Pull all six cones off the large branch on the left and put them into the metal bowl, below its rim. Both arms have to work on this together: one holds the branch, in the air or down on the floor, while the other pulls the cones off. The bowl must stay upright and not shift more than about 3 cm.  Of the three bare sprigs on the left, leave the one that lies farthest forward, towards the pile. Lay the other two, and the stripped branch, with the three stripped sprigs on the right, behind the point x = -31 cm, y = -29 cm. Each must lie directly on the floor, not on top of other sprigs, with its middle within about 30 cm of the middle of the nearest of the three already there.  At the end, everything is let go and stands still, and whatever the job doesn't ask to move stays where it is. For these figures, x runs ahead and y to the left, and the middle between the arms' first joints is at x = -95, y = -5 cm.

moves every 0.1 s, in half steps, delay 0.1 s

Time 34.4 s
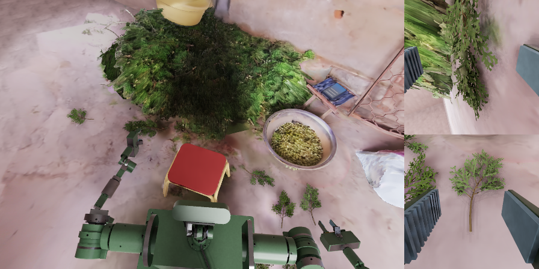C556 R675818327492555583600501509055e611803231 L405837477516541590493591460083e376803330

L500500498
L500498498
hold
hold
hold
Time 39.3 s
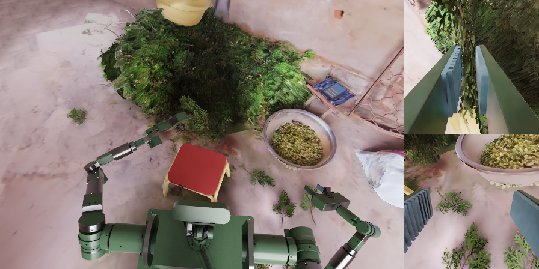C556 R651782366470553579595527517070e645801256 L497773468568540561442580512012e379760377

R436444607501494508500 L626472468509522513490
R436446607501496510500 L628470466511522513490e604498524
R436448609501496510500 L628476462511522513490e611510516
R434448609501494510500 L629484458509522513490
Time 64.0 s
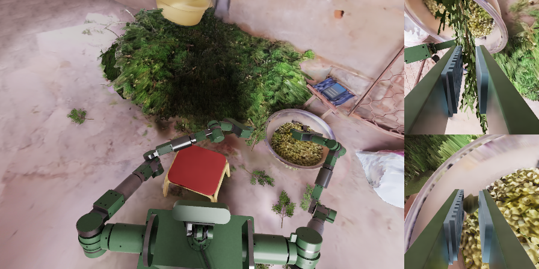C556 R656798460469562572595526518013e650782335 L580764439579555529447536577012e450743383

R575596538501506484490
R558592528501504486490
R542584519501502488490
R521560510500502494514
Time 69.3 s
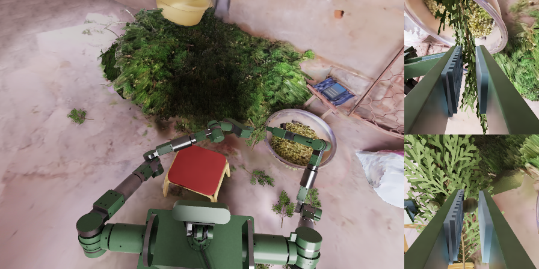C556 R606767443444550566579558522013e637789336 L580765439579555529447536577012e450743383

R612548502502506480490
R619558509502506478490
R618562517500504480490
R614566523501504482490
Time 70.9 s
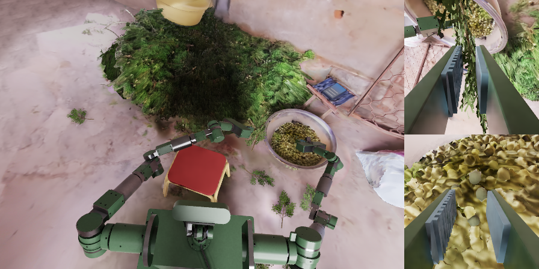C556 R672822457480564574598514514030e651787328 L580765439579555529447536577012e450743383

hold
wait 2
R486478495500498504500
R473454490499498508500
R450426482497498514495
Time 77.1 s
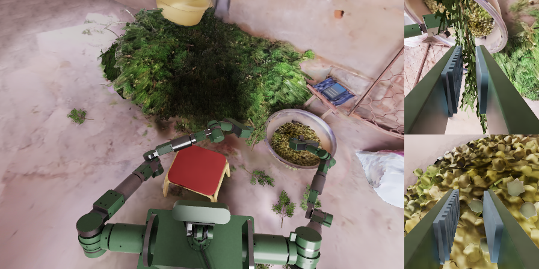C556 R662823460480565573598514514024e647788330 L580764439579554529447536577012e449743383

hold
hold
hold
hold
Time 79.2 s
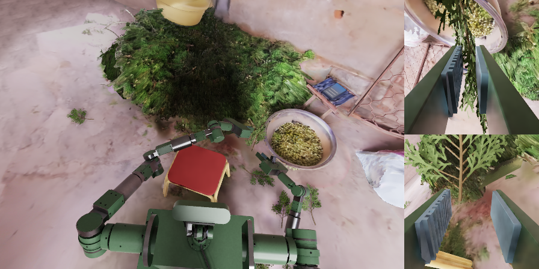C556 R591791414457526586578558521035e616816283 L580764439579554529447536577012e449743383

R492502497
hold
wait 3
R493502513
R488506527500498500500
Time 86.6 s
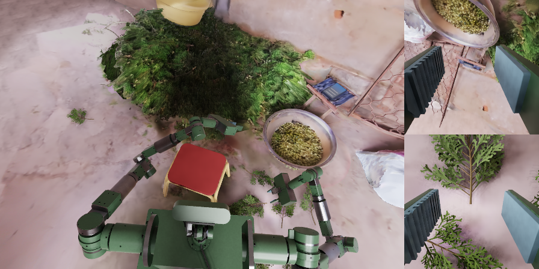C556 R608819360465594496489500599055e665790297 L558747432579554529446536576044e436752384

hold
hold
hold
hold
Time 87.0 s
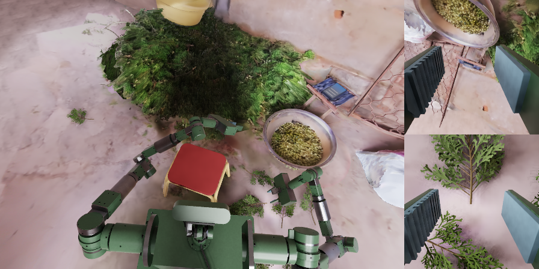C556 R608819360465594496489500599055e665790297 L558747432579554529446536576044e436752384

hold
hold
hold
hold
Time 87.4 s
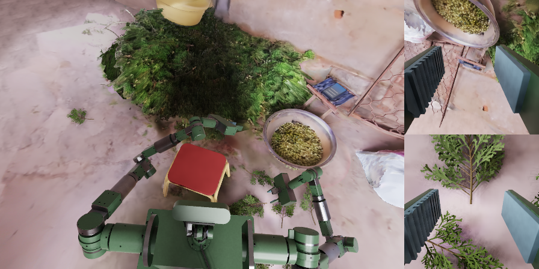C556 R608819360465594496490500599055e665790297 L558747432579554529446536576044e436752384

hold
hold
hold
hold
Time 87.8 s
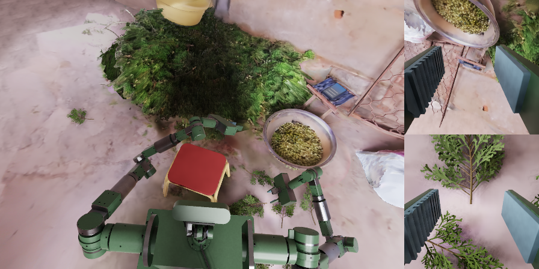C556 R608819360465594496490500599055e665790297 L558747432579554529446536576044e436752384

done
